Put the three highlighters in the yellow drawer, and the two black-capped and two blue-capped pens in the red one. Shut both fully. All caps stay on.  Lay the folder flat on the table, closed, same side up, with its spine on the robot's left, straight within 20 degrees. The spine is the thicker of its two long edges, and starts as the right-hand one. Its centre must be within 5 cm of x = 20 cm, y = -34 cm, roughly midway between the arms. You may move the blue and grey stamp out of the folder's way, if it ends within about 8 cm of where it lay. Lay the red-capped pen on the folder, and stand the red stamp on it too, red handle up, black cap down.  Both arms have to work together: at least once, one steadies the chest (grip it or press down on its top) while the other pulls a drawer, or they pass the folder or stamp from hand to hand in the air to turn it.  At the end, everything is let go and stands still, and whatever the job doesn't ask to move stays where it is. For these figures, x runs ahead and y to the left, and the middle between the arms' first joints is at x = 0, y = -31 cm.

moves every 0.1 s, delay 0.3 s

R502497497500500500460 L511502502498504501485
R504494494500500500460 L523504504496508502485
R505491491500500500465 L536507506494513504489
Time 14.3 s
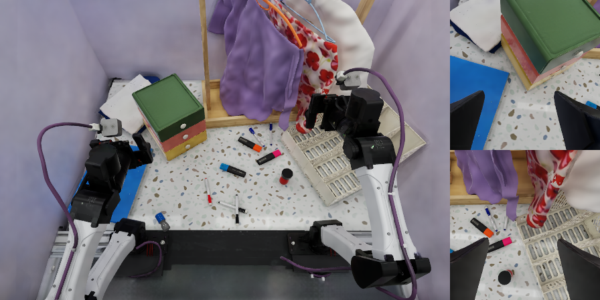C560 R574657373491541591600502509087 L433673353496534594598485510087

R507487490501500500491 L540505507494514505500
R506483491503500500494 L533499506496510504500
R505478490504500500500 L532493506498509503500
R504476490505499499500 L534490506499509503500
R505476490505499499500 L535491506499510503500
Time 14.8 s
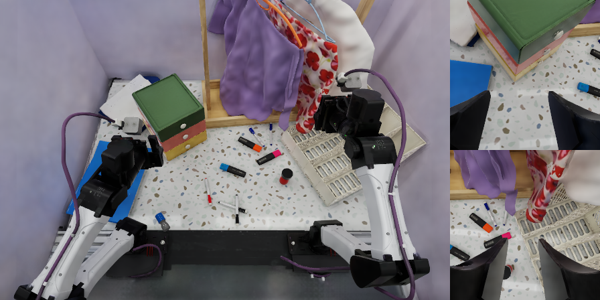C560 R576659372491545589600503509040 L445679355510543589599490493073

R505478491504500499500 L538491506499510502500
R505479491504500499500 L539492506499509502500
R504479491504499499500 L542490506499510502500
R504482493504499499500 L530487506501506500500
R503483494504500499500 L530487507501505500500
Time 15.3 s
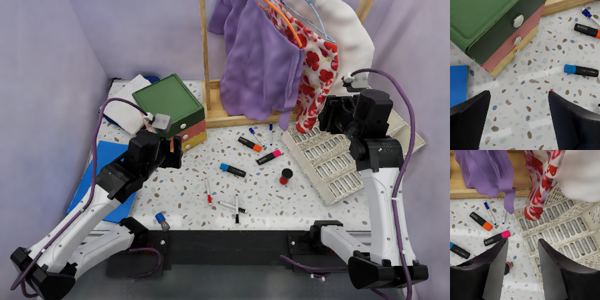C560 R577656369491544589600503508040 L461684356522554581597496476073

R501485496504499499500 L533488505502506499500
R501485497504500499500 L544488505501509500500
R501484497505500499500 L533489505501506499500
R501484497505500499500 L534488506501506499500
R501485498504500499500 L537487505502507498500
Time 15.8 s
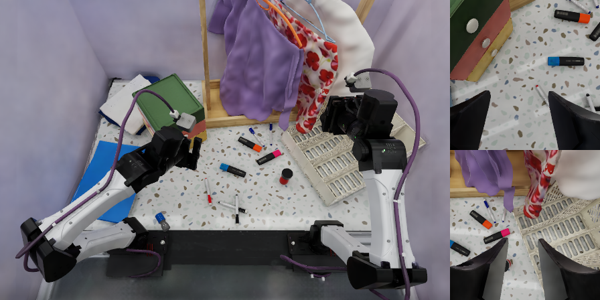C560 R578655368491545589600503509040 L475687356530561574593500462073

R501490499503500500500 L547489504501510499500
R500496500 L537490503501508499500
R500502501 L537491503501508499500
R500503501 L540490502501509498500
R500503501 L550490502500512499500
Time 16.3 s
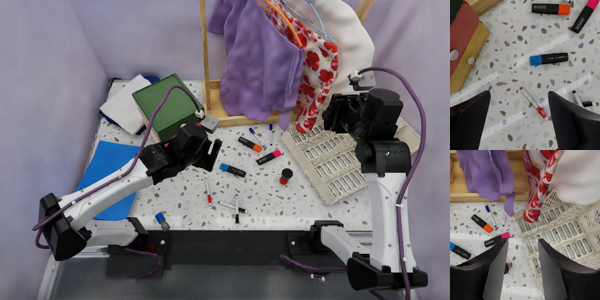C560 R578650367491541591600502509040 L489690356535566567588502452073

R500503501 L540491502500510499500
R500503501 L539493501500510499500
R500503501 L539493499500511499500
R500503501 L548494498500513500500
R500503501 L539494499500510500500
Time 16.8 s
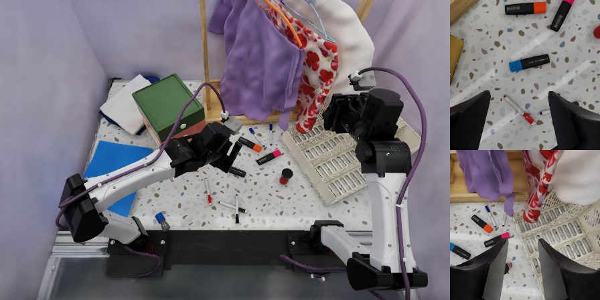C560 R578650367491541591600502509040 L503693356539571559582503443073

R500503501 L538497498500510500500
R500503501 L538497497499511500500
R500503501 L546498496499513501500
R500502501 L536498496499511501500
L534502494499511502500
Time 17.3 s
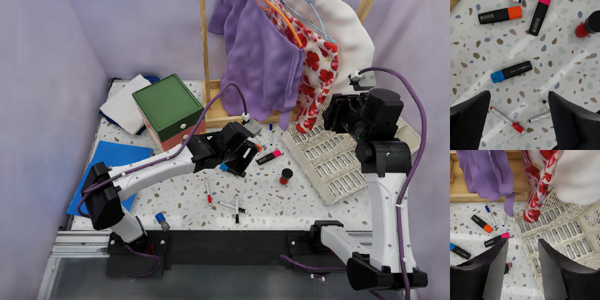C560 R578650367491541591600502509040 L516696355544574552575502433073

L534502494499511502500
L544501495499513502500
L535500495499511501500
L533505493498511502500
L532506493498512502500
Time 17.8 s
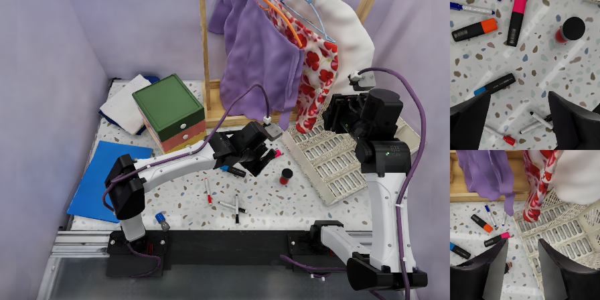C560 R578650367491541591600502509040 L531700355548576544566502425073

L542506494498513502500
L533504494499511501500
L530510492499512502500
L526511492498512503500
L531508496499512501500
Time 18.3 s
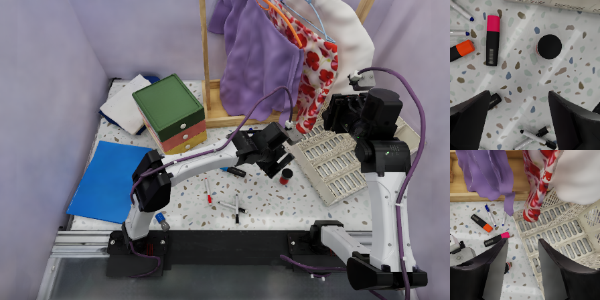C560 R578651367491542591600502509040 L545705354550579535556501417073

L525505496499510501500
L518507494499509501500
L514504494499508501500
L516501496500507500500
L515502496500507500500
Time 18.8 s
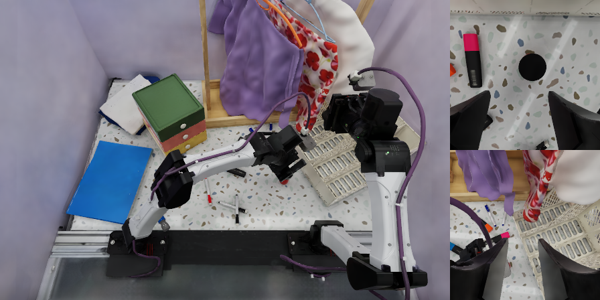C560 R578651367491542591600502509040 L555713353551582527546501411073

L513502496500506500500
L509499495500505500500
L509497496500505500500
L510496497501505499500
L511497497501505499500
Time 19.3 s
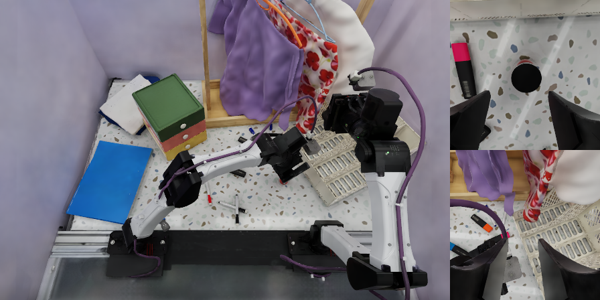C560 R578651367491542591600502509040 L559717353551583523541500409073

L510500496500505500500
L509498496500504499500
L507496496500503499500
L504493496
L504492496
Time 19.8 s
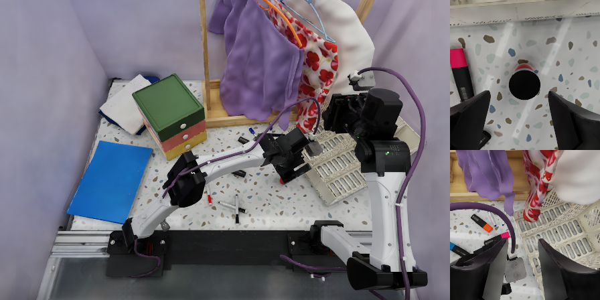C560 R578651367491542591600502509040 L561719353551584521538500408073

L504492496
L505492496
L505493497
L504495498
hold
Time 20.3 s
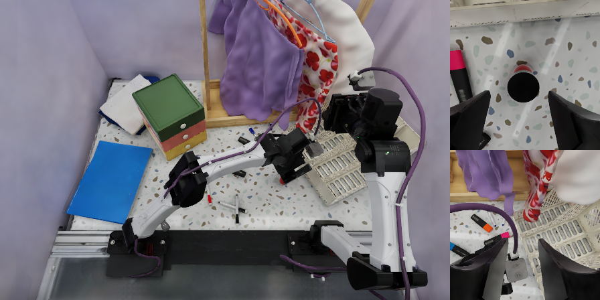C560 R578651367491542591600502509040 L561719353551584520538500407073

L499502500
L499502500
hold
hold
hold
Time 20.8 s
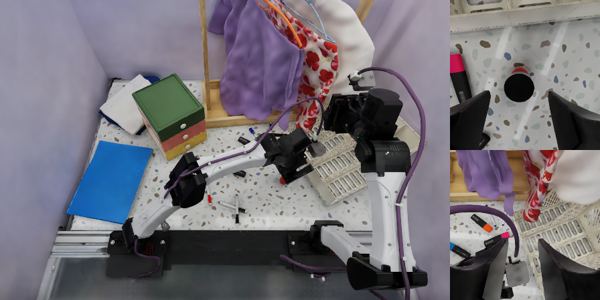C560 R578651367491542591600502509040 L563717352552583520536500407073

L500508501
L501515501
L501517501
L501520501
L502519502
L502518502
L502517502
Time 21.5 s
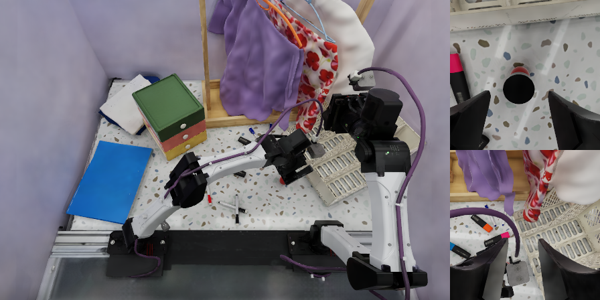C560 R578651367491542591600502509040 L562719352551583520536500407073

L501514502
L502514502
L502514502
L501515502
L500513501
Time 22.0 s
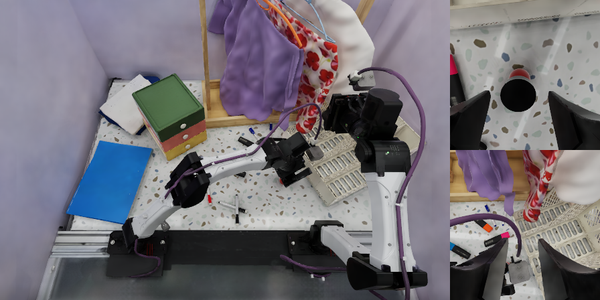C560 R578651367491542591600502509040 L563723352551584519536500407073

L500510501
L500507501
L500507501
L500507501
L499506501
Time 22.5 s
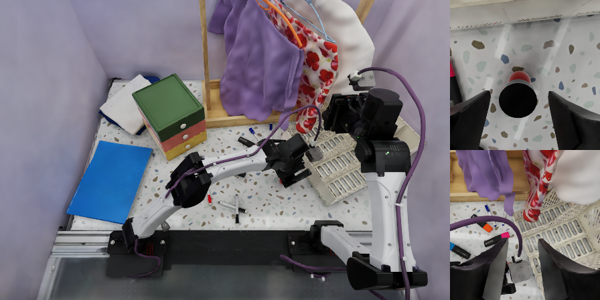C560 R578651367491541591600502509040 L563726352552583520536500407073

L500502501
hold
hold
hold
hold
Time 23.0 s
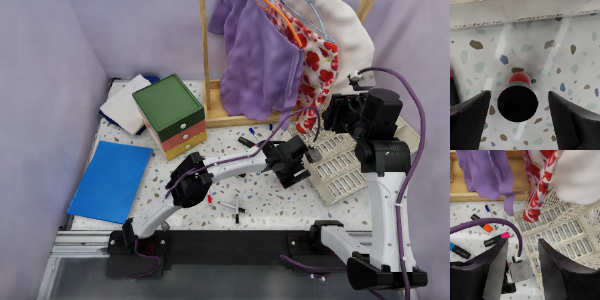C560 R578651367491541591600502509040 L563727352552583520536500407073

hold
L499500501500500500460
L499500501500500500460
L499500501500500500460
L500499500500500500462
